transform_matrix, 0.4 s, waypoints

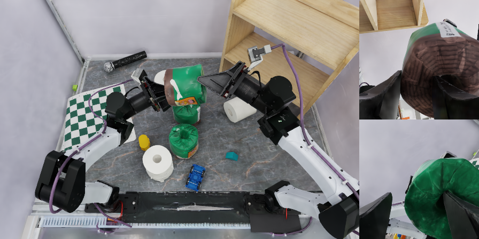R 268 -38 422, 55 82 19, 56 -19 -81, 71. L 289 49 327, 45 -87 20, -7 18 98, 37. Camera -161 11 951, 49 3 -87, 1 -100 -3
right matrix: 0.624 0.559 0.547 0.268 -0.549 -0.185 0.815 -0.038 0.557 -0.808 0.191 0.422; gripper: 0.071
left matrix: 0.891 -0.072 0.448 0.289 0.454 0.182 -0.872 0.049 -0.019 0.981 0.195 0.327; gripper: 0.037

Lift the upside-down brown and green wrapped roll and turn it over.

right matrix: 0.608 0.560 0.562 0.275 -0.564 -0.194 0.803 -0.053 0.558 -0.806 0.198 0.436
left matrix: 0.871 -0.072 0.487 0.297 0.491 0.191 -0.850 0.054 -0.032 0.979 0.202 0.329; gripper: 0.000
